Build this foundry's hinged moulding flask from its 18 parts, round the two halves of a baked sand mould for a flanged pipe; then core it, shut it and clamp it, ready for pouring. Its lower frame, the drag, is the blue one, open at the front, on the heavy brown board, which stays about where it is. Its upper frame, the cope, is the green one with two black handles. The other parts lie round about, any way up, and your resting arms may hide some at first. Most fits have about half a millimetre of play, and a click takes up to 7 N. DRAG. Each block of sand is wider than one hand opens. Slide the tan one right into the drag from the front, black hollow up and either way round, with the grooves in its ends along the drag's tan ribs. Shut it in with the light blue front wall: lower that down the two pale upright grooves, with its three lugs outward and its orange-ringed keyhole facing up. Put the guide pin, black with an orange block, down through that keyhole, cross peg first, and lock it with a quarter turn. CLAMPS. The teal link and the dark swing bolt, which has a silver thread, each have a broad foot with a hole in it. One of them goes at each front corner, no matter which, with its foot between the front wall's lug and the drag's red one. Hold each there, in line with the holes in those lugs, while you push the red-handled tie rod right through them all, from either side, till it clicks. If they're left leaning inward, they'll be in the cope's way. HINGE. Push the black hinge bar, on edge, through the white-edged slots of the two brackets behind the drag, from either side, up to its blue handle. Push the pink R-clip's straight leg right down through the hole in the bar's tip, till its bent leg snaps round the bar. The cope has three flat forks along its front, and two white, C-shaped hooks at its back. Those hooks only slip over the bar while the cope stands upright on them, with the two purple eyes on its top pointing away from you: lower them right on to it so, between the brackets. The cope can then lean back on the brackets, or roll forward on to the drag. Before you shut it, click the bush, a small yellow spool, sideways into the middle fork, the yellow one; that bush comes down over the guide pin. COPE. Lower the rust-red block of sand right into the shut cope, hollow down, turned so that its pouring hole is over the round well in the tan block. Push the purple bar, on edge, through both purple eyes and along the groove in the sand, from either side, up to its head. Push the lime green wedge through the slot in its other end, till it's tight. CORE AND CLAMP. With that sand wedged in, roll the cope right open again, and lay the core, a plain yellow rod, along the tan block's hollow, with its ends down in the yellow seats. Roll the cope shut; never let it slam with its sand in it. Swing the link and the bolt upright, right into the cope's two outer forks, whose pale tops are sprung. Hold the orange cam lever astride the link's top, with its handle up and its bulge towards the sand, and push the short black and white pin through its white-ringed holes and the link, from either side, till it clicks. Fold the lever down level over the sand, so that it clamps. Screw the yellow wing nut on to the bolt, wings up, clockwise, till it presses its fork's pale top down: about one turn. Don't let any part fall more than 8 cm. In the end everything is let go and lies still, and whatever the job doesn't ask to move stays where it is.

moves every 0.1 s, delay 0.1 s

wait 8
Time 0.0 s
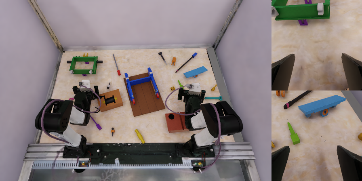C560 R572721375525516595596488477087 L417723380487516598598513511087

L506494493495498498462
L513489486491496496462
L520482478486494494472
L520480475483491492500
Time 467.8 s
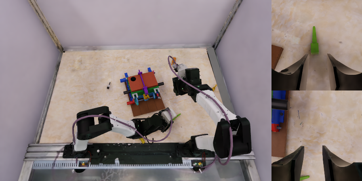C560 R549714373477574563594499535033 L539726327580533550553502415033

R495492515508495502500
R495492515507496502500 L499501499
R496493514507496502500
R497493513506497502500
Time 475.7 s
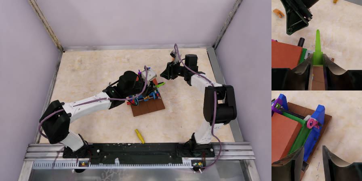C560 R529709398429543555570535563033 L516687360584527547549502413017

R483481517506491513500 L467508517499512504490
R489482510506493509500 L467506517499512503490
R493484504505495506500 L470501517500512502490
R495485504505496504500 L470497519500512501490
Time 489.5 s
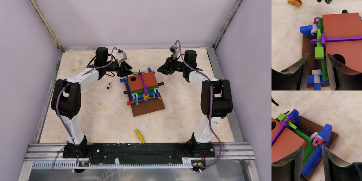C560 R524704403419530550559539571033 L485701395594525523523503403033

L502502498
L501502500
hold
hold
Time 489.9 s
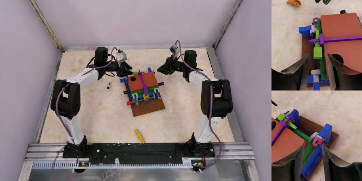C560 R524704403419530550559539571033 L485701394594525522522504403033

hold
R495494487498501497505 L488500496499499503500
R491488474496501493505 L476499490498499505500
R488483463494502490500 L466498485498498508500
R484479454494501488500 L458496483498498509500
R484484450493501486500 L455498483498498510500
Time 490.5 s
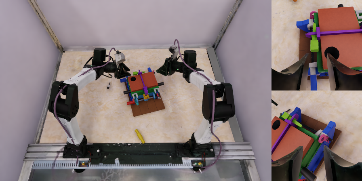C560 R522700398422535551562538569038 L480700392593530522522503403033

R487495450490502485500 L457504481497498511500
R489506449487503484500 L458510479496499511500
R490511448486504483500 L458512479496499511500
R491511447486504483500 L457513479496499512500
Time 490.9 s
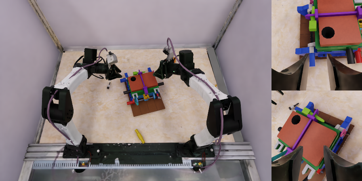C560 R516692386426545550566532568038 L468699387589538524524504403033

R492511446487504483500 L456515479496498512500
R494512447487505483500 L456517479495498513500
R495514448487505483500 L457518479496498513500
R495517449487506483500 L457520479496499513500
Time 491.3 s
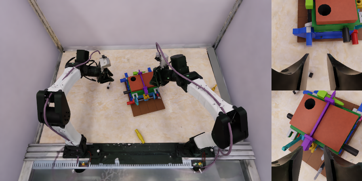C560 R511692371433558546570527566038 L456701382585546524525504403033

R495518449487507484500 L457522478496499513500
R496518451488507484500 L458522478495499512500
R496519452488508484500 L459524477495499512500
R497521453489508484500 L459524478495499512500
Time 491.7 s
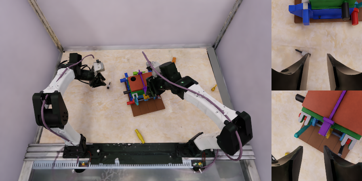C560 R506695356443571541574523564038 L444705377580555524526504404033

R498522455489508484500 L460524478496499512500
R498523456490508484500 L471518483496500509500
R499525458491509484500 L482512488497500507500
R499526459492508484500 L492506492498501505500
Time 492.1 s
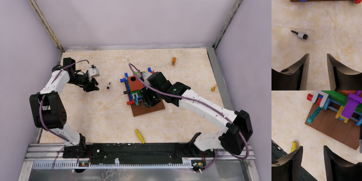C560 R501700342452581535577518562038 L435711373575561525527505404033

R499530460492508484500 L495505494498500503500
R499534462491509483500 L496504494497500503500
R500536463492509483500 L496504494497500502500
R500537463492508483500 L496503495497500502500
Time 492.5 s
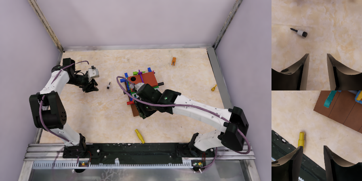C560 R497706330462587531579513560038 L434711372574563524526505404033

R500536464493508484500 L497502497
R501535467494508485500 L498501499
R505527476496507487500
R506524481497507488500 L499500501
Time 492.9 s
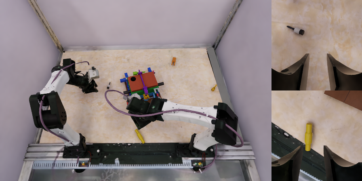C560 R494715319473593525581508557038 L433712371573565522526504403033

R507521484498506489500 L499500502
R506521485498505490500 L499499502
R506519485499504490500 L500499502
R507516488499504491500
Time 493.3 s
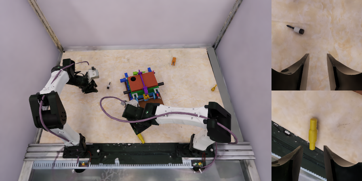C560 R493721314479595522583506555038 L433712371573565522526503404033

R508514491500504492500
R508513492500504492500
R508512493500503492500
R508513492500503492500
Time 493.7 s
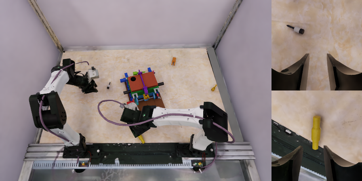C560 R492723311481596521584505554038 L433712371573565522526503404033

R508512492500502492500
R508510494501502493500
R508507497501502493500
R509506499501502494500
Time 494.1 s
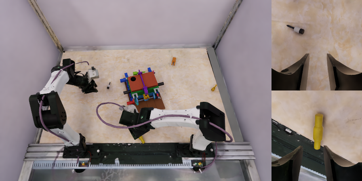C560 R492725309484597520584503554038 L433712371573565522526504404033

R509505500502502494500
R509505500502502494500
R509505500502502494500
R508504499501502495500
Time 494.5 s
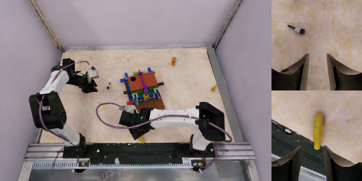C560 R492726309485597520585502553038 L433712371573565523526504404033

R506503499501501496500
R504500500
hold
hold
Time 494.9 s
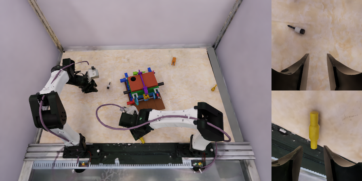C560 R494727309489597522585498552038 L433712371573565523526504404033

hold
R498499500
R498499500
R498499500
R498499500
R498499500
R498499500
R498499500
R497508501500501501500
R497516502501501501500
R497521503501502501500
R499523503
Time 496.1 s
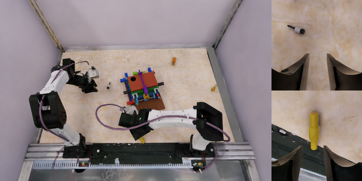C560 R493728309489597522585498552038 L433712371573565522526504404033

R501522503501502501500
R501519504
R500517504502502501500
R501515504
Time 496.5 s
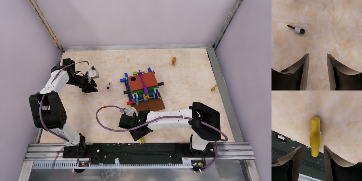C560 R492733309488597522586498552038 L433712371573565522526504404033

R502515504
R503516504
R503516504
R504514503
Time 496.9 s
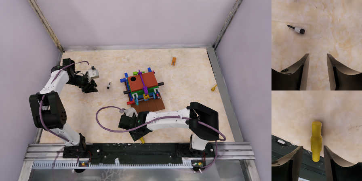C560 R492735310488597523586498551038 L433712371573565522526504404033

R505511503
R505508502
R505507503
R505508502
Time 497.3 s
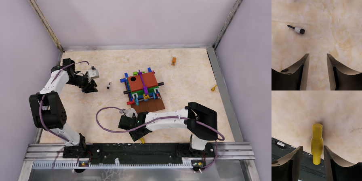C560 R491736310488596523586499551038 L433712371573565522526504404033

R506508503
R505506502
R503504502
R501501502
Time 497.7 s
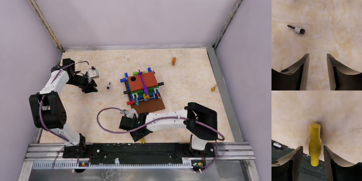C560 R493737310489597523586498551038 L433712371573565522526504404033

hold
hold
hold
hold
R500500500499500500462
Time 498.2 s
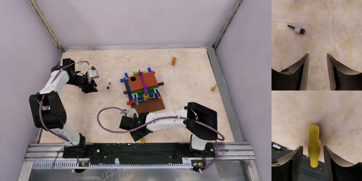C560 R493738310488596524586498551038 L433712371573565522526504404033

R500500500499500500462
R500500499499500500475
R500500498499500500479
R500500498499499500479
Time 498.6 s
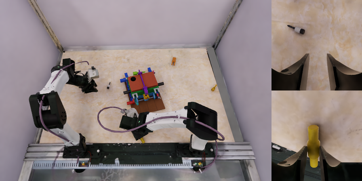C560 R493738311489596524587498550022 L433712371573565522526504404033

R500500498500499500479
R500494498
R500487498
R500476498
R500465499
R497466499
R496471499
R498480499
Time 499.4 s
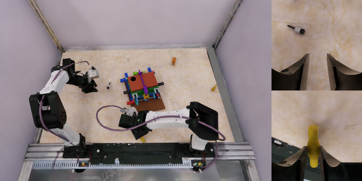C560 R493733311490597524587497550022 L433712371573565522526504404033

R500486498
R498486499
R496487499500500503490
R495489500500500503490
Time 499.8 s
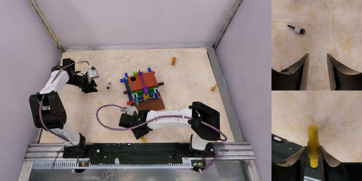C560 R494731310491597523587496550022 L433712371573565522526504404033

R496495499
R499500499
R500502498
R500502499
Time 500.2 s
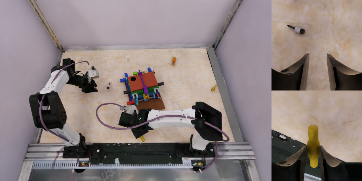C560 R493729310488597523587498550022 L433712371573565522526504404033

R500502499
R500502499
R500502499
R500502499
R500502499
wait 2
R511496509503501501490 L506501499505500500507
R522490518506501502490 L512502497510501501507
R532485527508502504490 L517503495515501501505
R526486525508501503490 L514500496513501501500
R527485529510501503490 L512496501516501501500
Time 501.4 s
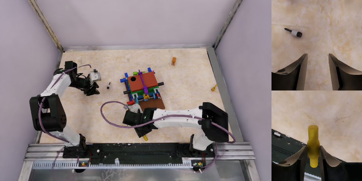C560 R498726313486596525588500548022 L436714369573564524525508403039

R529487529511500502490 L511497505518500502500
R537488532512500501490 L514502500518500502500
R539483537513501502490 L516501499520500502500
R537481538514500503490 L515499503522500503500
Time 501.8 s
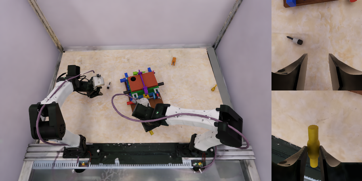C560 R506721320482593532589501546022 L441714367574560530522521405039

R537483536513499502490 L512499506522499503500
R538485535513499501490 L511500507522498504500
R537485534513499501490 L511500508523497504500
R536485533513498501490 L511500508523497504500
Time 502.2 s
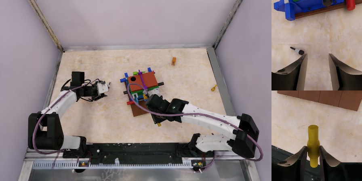C560 R517714329479588542591501542022 L448715365576554537519536409039

R535485532512498501490 L510498509524496504500
R533484532512497502490 L510497511524496504500
R530484532512496502490 L509496511524495504500
R530485531512496502490 L509495511525495503500
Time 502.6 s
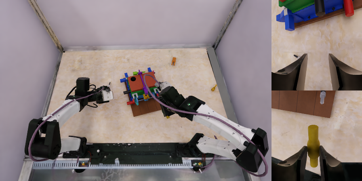C560 R529708339479583552592500538022 L453717363576549543515551415039

R529484531512495503490 L509494510525495502500
R528484532512495503490 L509492510525495502500
R527482532512495503490 L509490511526494501500
R524482531512494503490 L508488512526494501500
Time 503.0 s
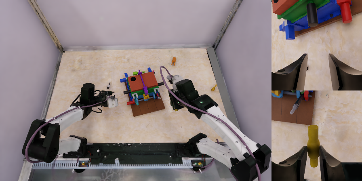C560 R540703347479578559594500535022 L459720362576543548512564424039

R520482530512493503490 L506488512524494501500
R515480528513493503490 L503488512521493500500
R505481522512493502490 L504490511522493500500
R498483518510493502490 L505491509523494501500
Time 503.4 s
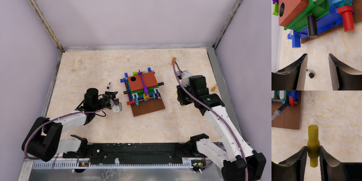C560 R549702352478575562594500534022 L464720362577535553511575435039

R495485515509494501490 L506492508523494501500
R496486514509496501490 L501487510521494500500
R498486515508497501490 L499483511520493499500
R499487514508497501490 L498481510520493499500
